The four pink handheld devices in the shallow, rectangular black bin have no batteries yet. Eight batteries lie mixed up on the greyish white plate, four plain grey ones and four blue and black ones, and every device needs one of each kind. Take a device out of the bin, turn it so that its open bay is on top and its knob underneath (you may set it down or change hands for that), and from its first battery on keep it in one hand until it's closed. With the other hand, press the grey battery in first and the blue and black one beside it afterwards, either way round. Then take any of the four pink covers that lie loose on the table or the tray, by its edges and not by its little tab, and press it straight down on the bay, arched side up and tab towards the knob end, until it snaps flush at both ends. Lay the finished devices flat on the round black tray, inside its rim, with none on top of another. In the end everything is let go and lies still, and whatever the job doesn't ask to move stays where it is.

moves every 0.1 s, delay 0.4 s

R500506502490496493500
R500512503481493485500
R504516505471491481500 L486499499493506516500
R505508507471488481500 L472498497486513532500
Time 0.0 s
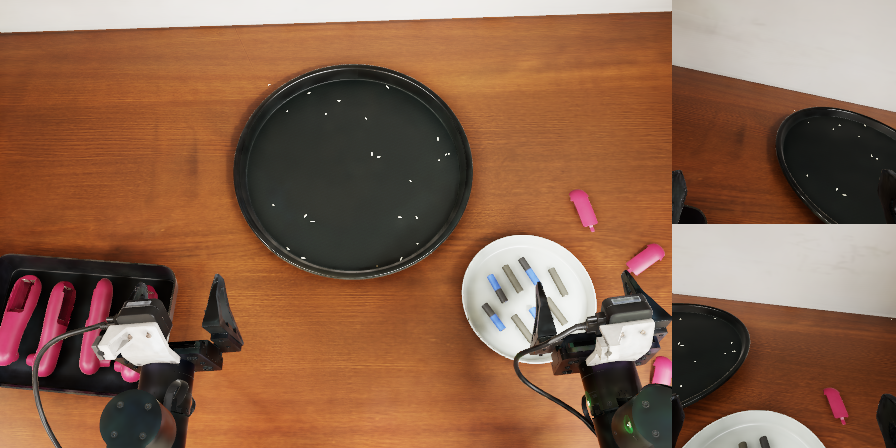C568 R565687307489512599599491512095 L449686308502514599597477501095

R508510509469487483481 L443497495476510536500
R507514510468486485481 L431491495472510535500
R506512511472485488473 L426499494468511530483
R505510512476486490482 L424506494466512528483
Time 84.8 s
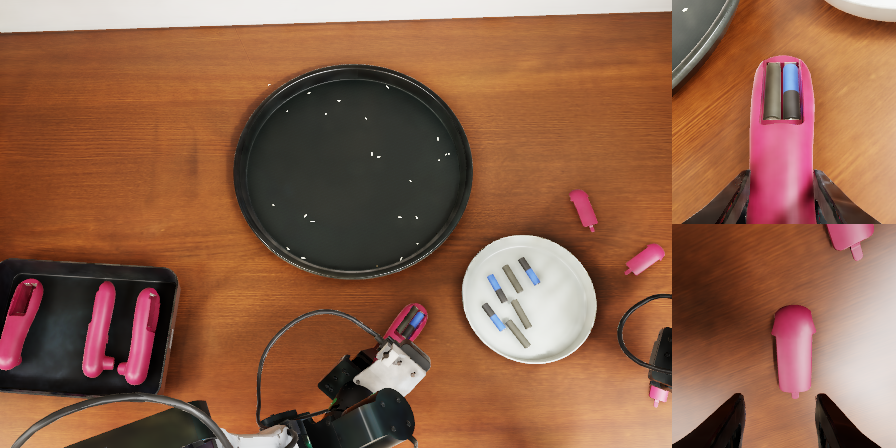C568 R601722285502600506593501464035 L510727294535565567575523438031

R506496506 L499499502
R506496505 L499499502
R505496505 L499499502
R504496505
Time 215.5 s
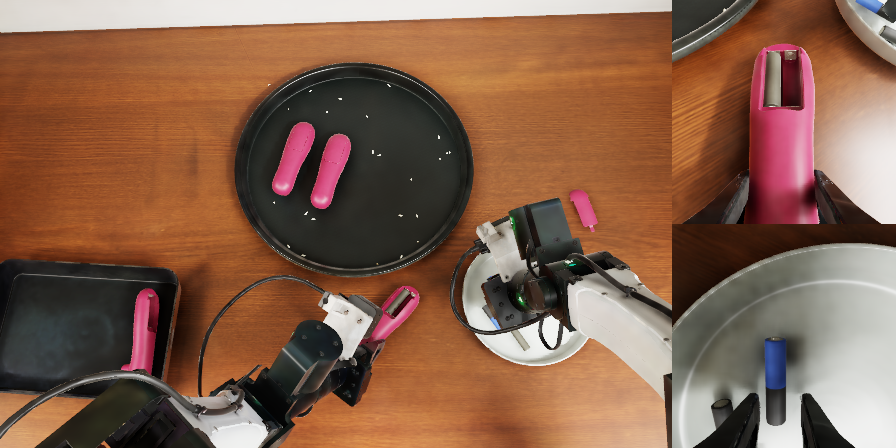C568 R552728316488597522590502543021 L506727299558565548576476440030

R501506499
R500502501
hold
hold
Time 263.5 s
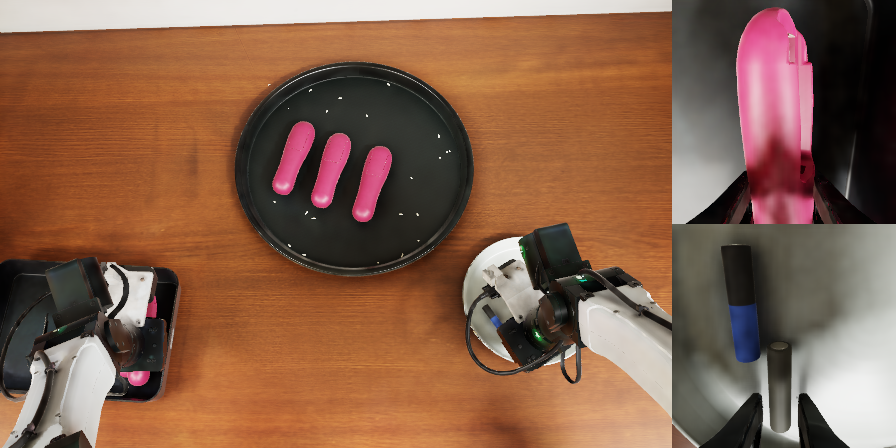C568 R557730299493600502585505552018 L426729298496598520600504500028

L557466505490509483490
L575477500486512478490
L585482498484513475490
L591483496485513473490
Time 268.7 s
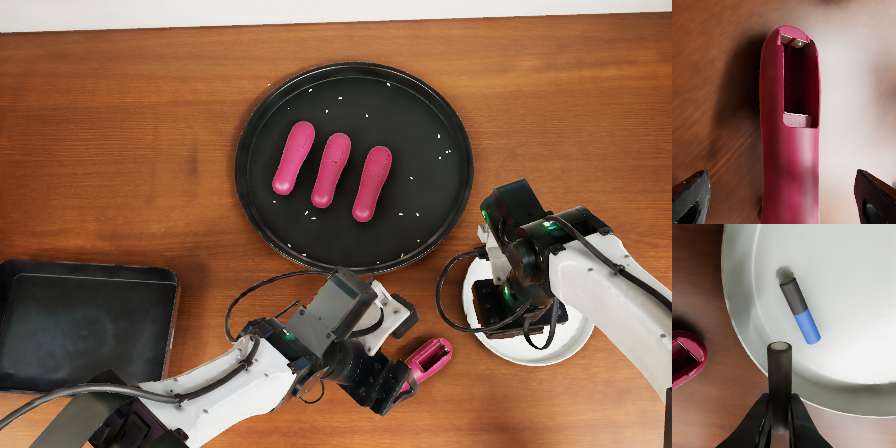C568 R543716300491598483600510502009 L513724286559581506563459434072

R463500493482533489491 L488515500524498506500
R473503491485525491491 L490515503517498506492
R481507490486519492491 L493512505512498505492
R488509490489513494491 L497504508509497501488
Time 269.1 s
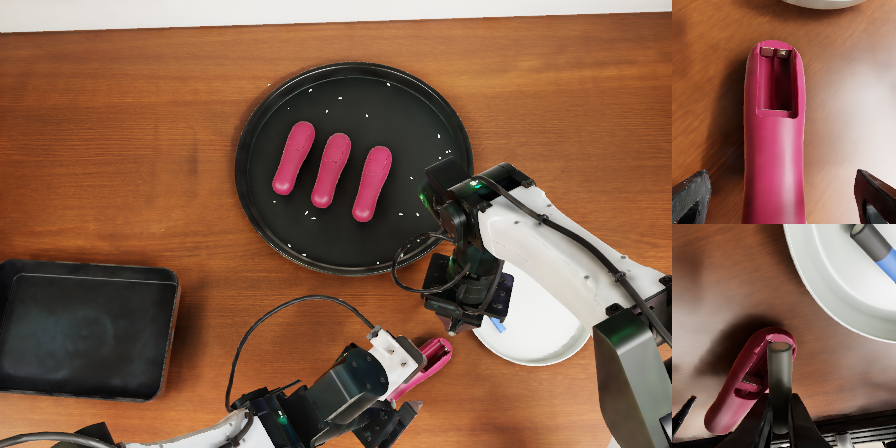C568 R528715300489593464591495460009 L514725283559573535563485424072

R491510492492508496491 L498501507506498500492
R493506492495504497491 L495503504503498502500
R494502494496502498491 L495502502502499502500
R495500494498502499491 L495502502502499502500
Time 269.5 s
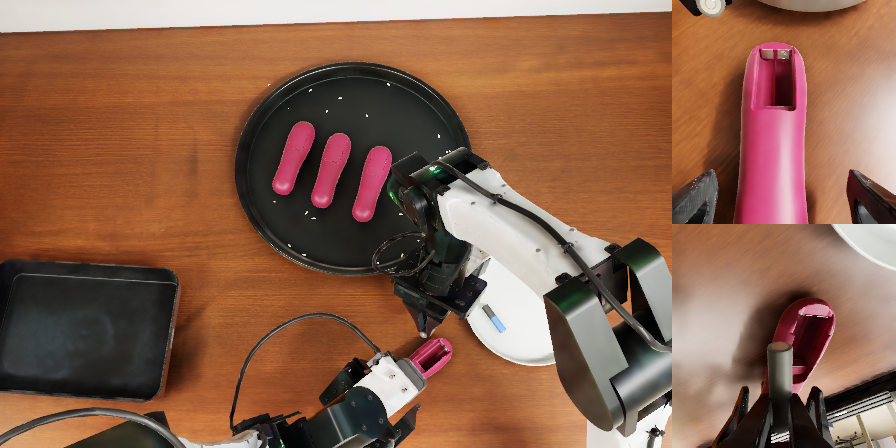C568 R522717299489588454580481444009 L515727283559567545563496423060

R495500494 L495502502502499502500
R496500493 L495502502502499502500
R496500493 L495502502502499502500
R497501494 L496501502
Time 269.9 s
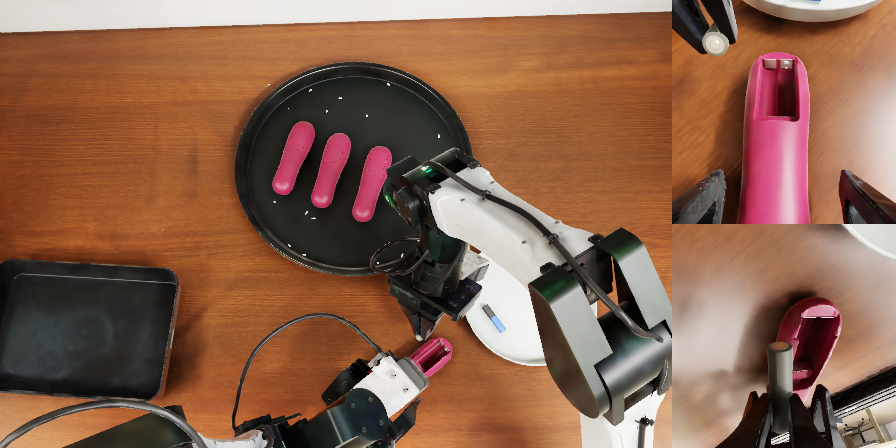C568 R522718299489587453578479442009 L515727284559566546564497423057

R499501496 L497501501
R501501497
R501501497
R501501497
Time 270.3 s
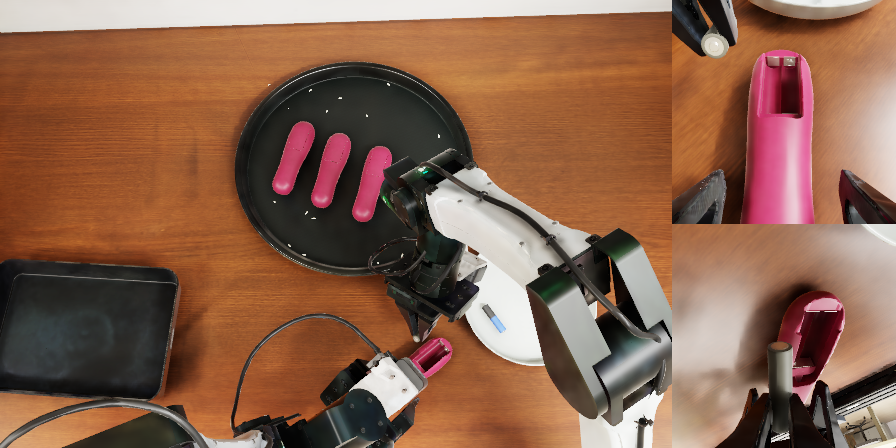C568 R521718298488587452578478441009 L514728284558566547564498423057

R502501497
R502501498
R502501498
hold
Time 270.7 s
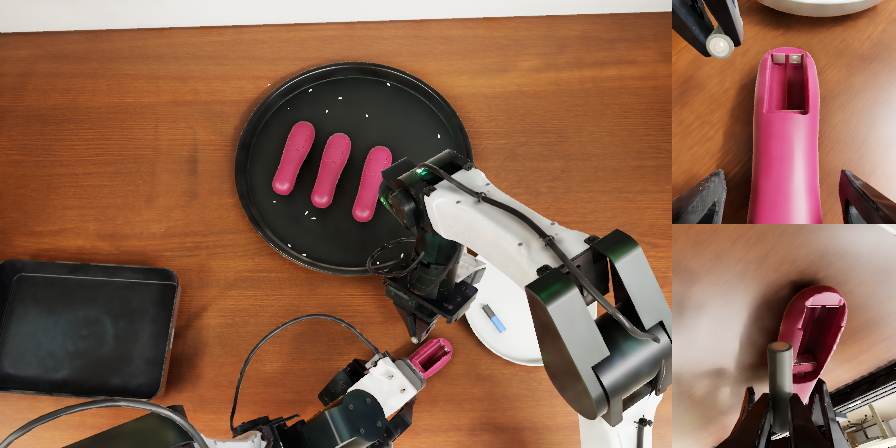C568 R520718298488587452577478441009 L514728284558566548564499423057

hold
hold
hold
hold
L500501500500500500461
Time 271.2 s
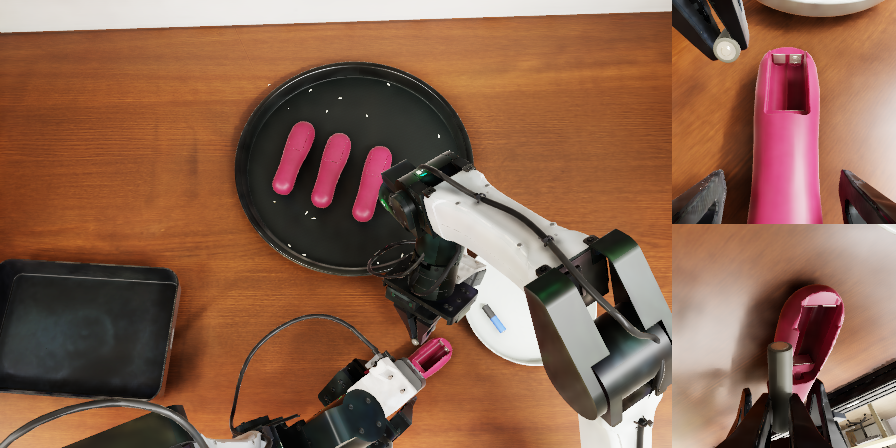C568 R521718297489587451577477441009 L514728284558566548564499423057

L500503500500500501461
L500502500500500501482
L500502500499500501488
L500502500499500501488
L500502500499500501488
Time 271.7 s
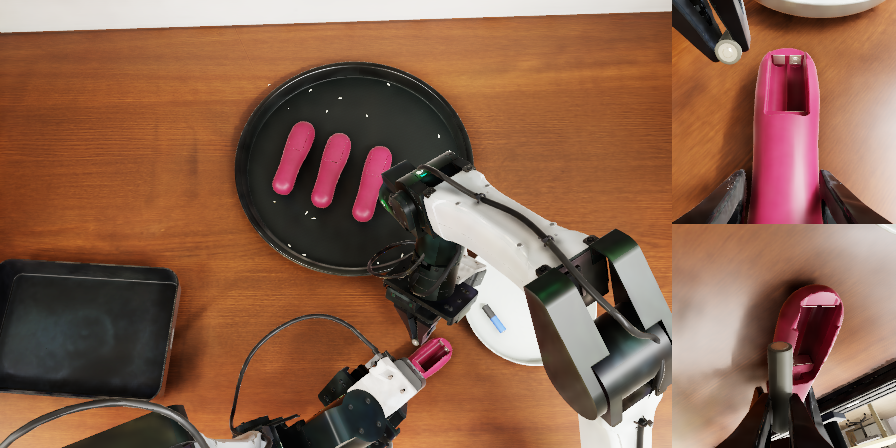C568 R521718297489587451577477441009 L514728284558566548564499423030

R499503501499499501491 L500501500494494496490
R499506501 L500501500489488492490
R499507500 L500501500486485489490
R499508501498499501491 L499501501485484488490
R499507501 L499501501488486491490
R498506501 L498502501491489494490
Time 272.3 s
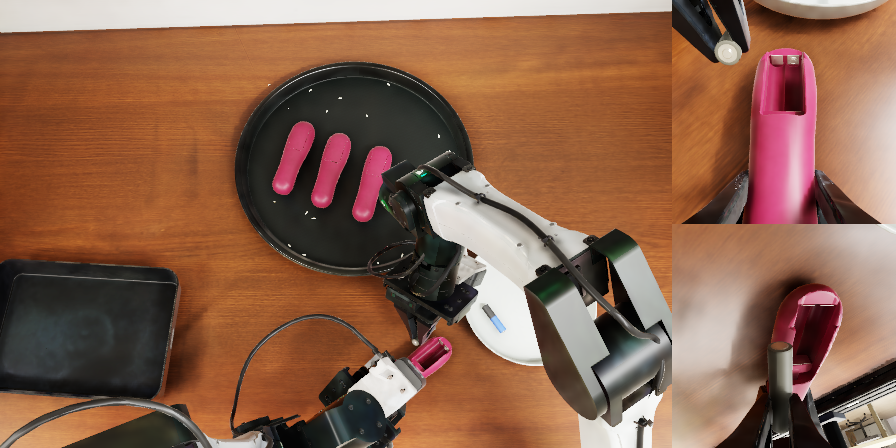C568 R521719297489586451577477441009 L514728284558566548566495425030

R498503502 L498502502494493496490
R498502503 L497502502496495498490
R498502503 L497502502497496499490
R498502503 L497502502498497500490
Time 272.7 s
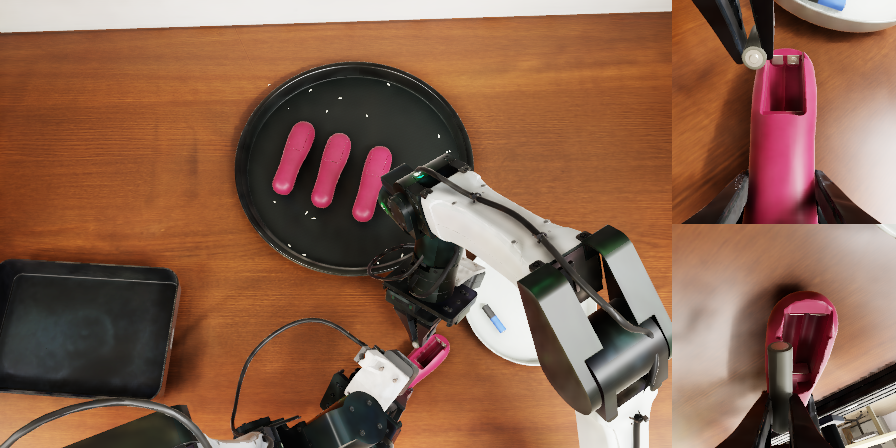C568 R521720297489586449578475442009 L515728284559565547573481435030

R498501503 L497502502498497500490
R498501503 L497502502
R499500503 L498502501
R499499503 L498502501
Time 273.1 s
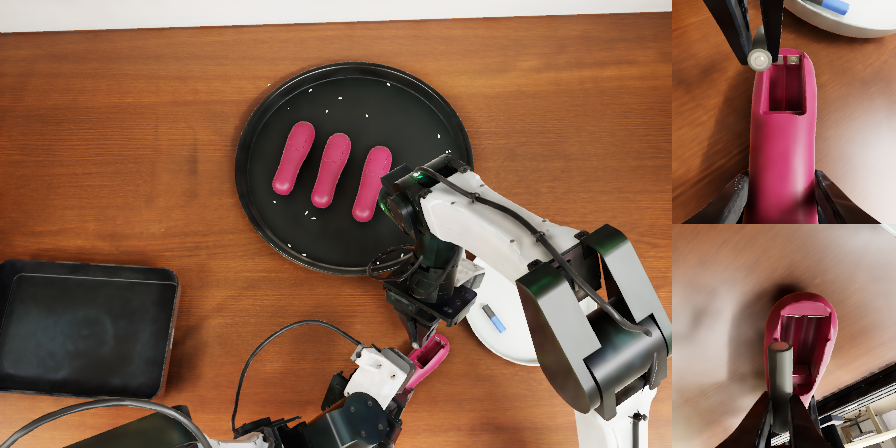C568 R521721297489585449578475443009 L515728284559565547574478437030

R499499502 L498502501
R499499502 L498501501
R499499502 L498501502
R499499502 L499501502
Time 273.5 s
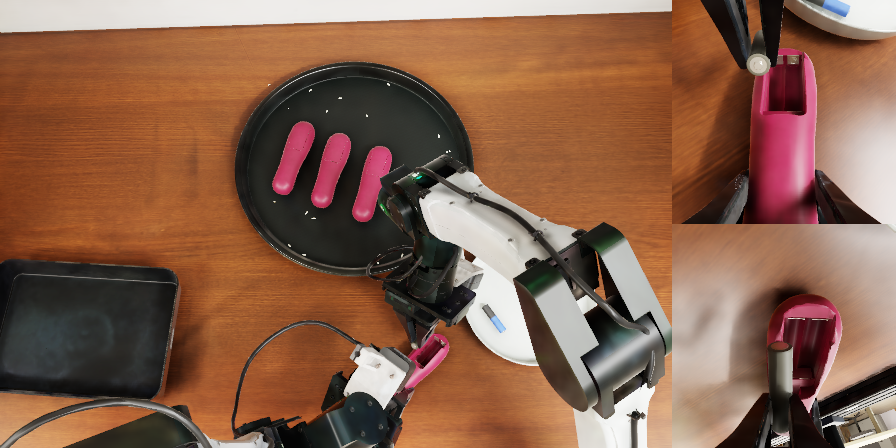C568 R520721297489585449578476443009 L515728284560565547575476438030

R499499502 L499501501
L499501501
L499501502
L498501501
L499501501
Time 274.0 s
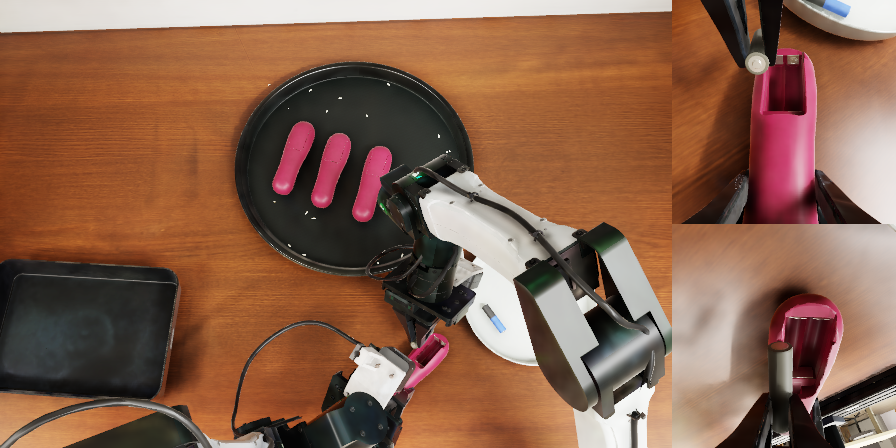C568 R520721297489585449578476443009 L515728284560565547575476438030

R504503496497505493491 L499501501
R508506492494510487491 L499501501
R508507493494510488491 L499501501
R506506496497507492491 L499501501
R504504498499504495491 L499501501
R505504498499502495491 L499501501
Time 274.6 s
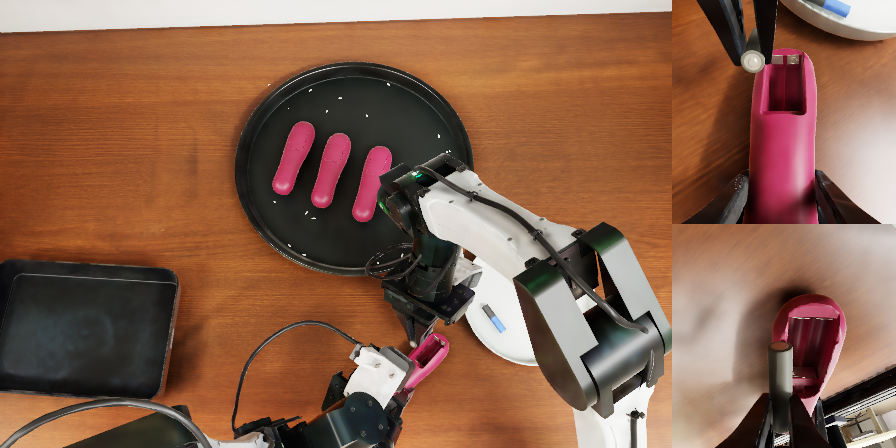C568 R521722297490584447576473441009 L515728284560565547575476438030

R505505499500502495491 L499501501
R504505500500502496491 L499501501
R504505500500502496491 L499501501
R504505500500501496491 L499501502
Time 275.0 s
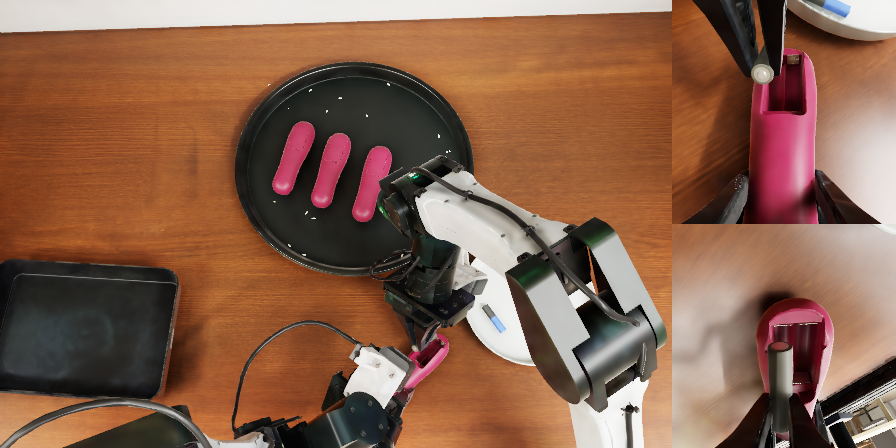C568 R521722296491584446572468438009 L515728284560565547575476438030

R504505500500501496491 L499501501
R504505500500501497491 L499501501
R504505500500501497491 L498501501
R504504500500500497491 L499501501
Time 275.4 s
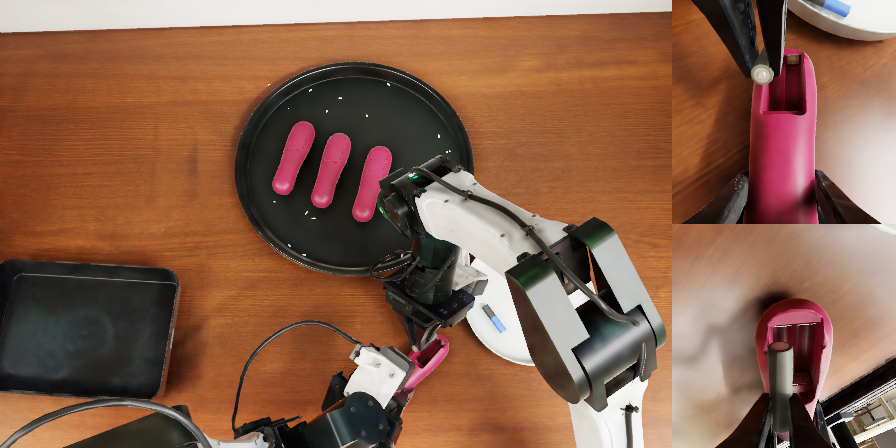C568 R521722296491584446571467438009 L515728284560565547575476438031

R504504499 L499501501
R503503499 L498501501
L499501501
L499501501
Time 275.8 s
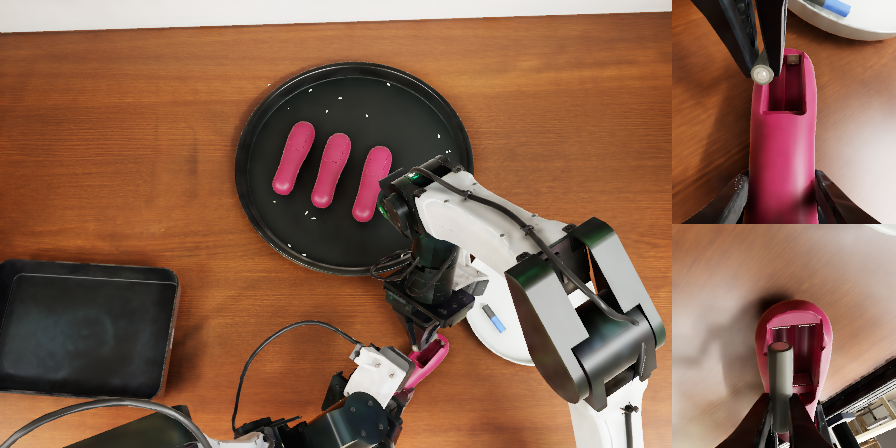C568 R521723296492584446570467437009 L515728284560565547575476438031

L498501501
R501500498500496503491 L498501501
R502500497499491505491 L499501501
R502500497499492505491 L498501501
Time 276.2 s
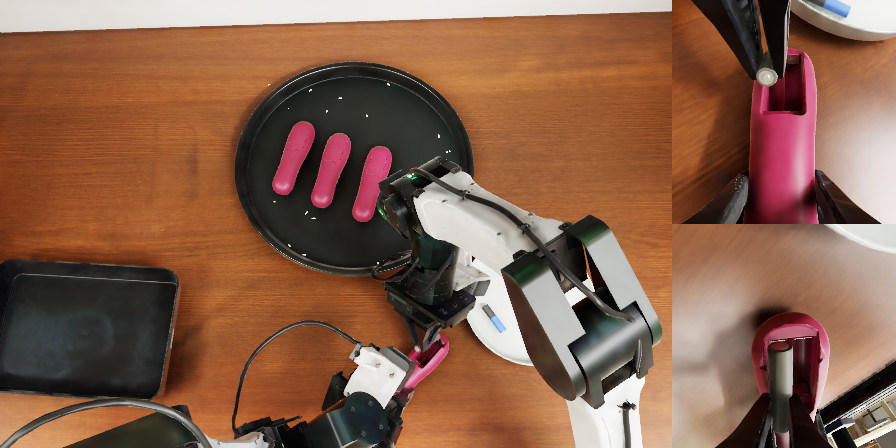C568 R522724296493584446570465438009 L515728284560565547575476438031

R501501498499493504491 L498501501
R501501497499495503491
R501501497499497502491
R501501498499497502491
R501501497
R500501497
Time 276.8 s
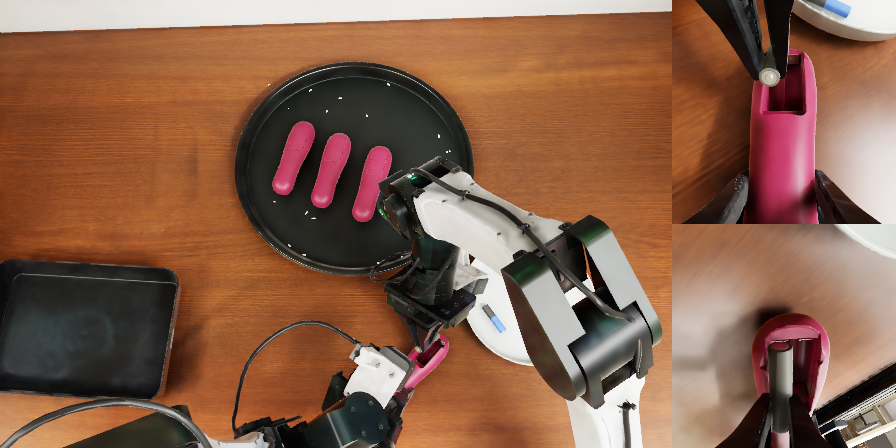C568 R522724296494584446574467441009 L515728284559565547575476438031

R500501498
R501500498
hold
hold
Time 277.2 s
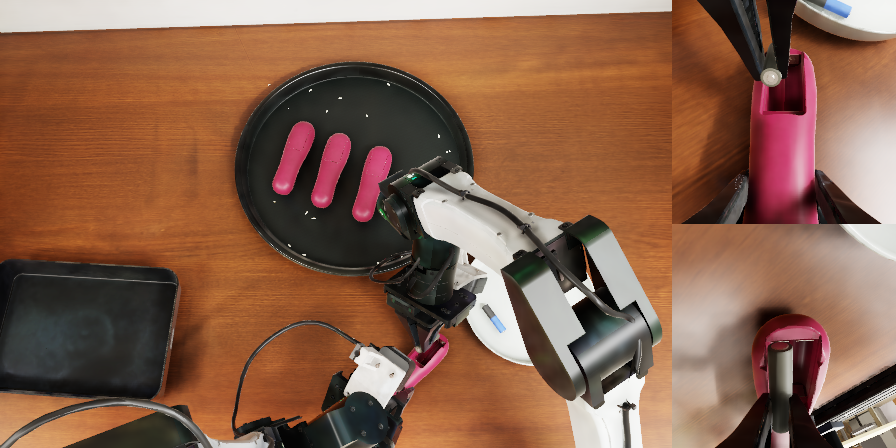C568 R522724296494584445576468443009 L515728284559565547575476438031

hold
R500500499500501499514
R500500499500501499508
R500500499500501499505
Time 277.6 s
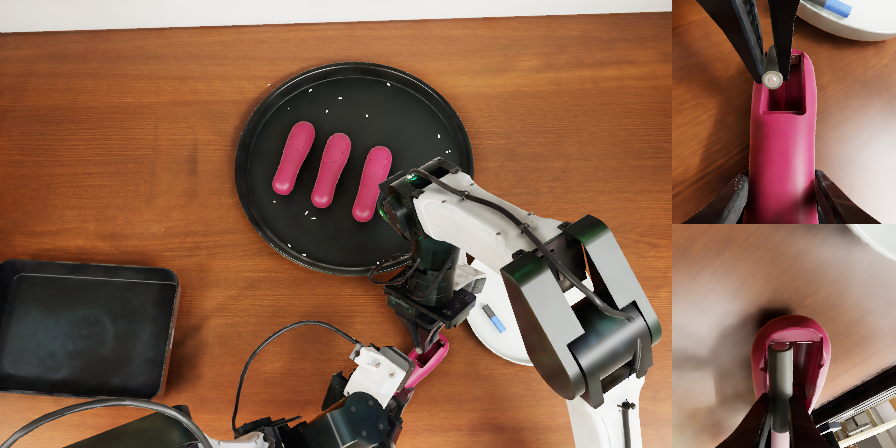C568 R522724296494583445576469444009 L515728284559565547575476438031

hold
hold
hold
hold
R501492505503502498500
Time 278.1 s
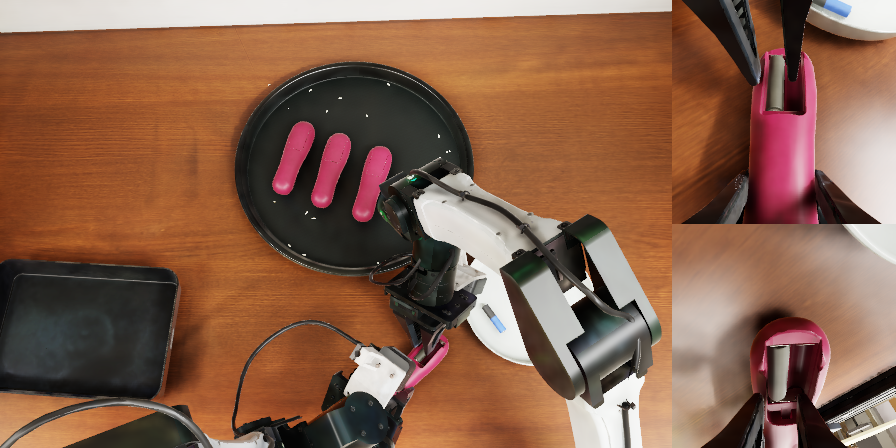C568 R522724296494583445576468444017 L515728284559565547575477438031

R502486510506502496500
R506489505511501493500
R510492500517499490500
R509493499522497490500
R508493500522497489500
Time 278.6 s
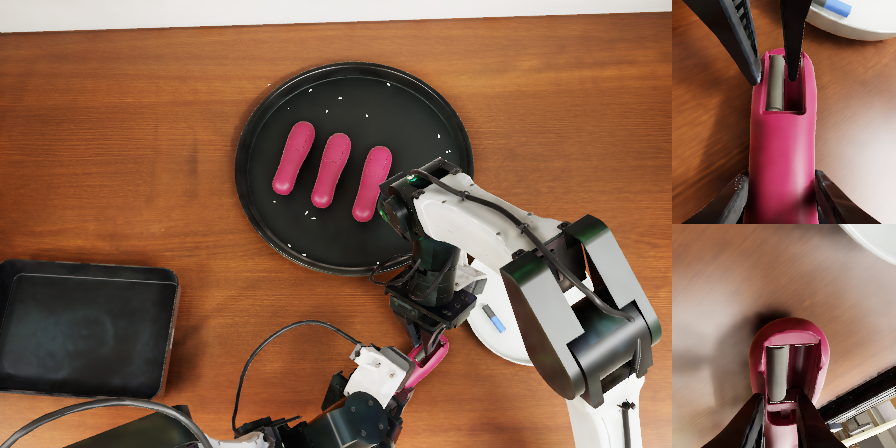C568 R522724296494583445575467442017 L515728284559565547575477438030

R507494502518499491493
R504495506515500494493
R502494507510500497500
R500492506507500499500
